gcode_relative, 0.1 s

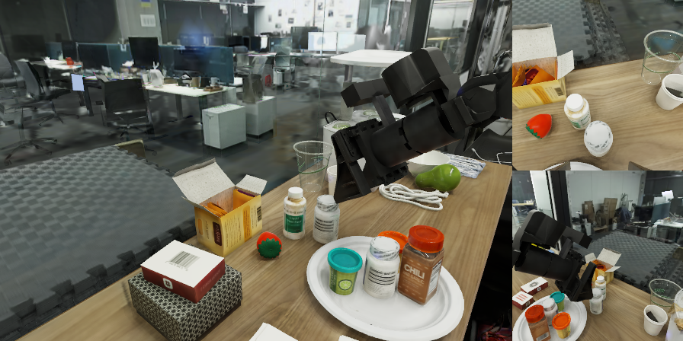R 536 -108 116, 78 -16 -60, -20 -98 0, 64. Camera 341 381 374, 59 -71 -39, -77 -63 -1

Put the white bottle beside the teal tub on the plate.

G91 G1 X5.1 Y-1.2 Z-5.1 A0.0 B0.0 C0.0 S64.4
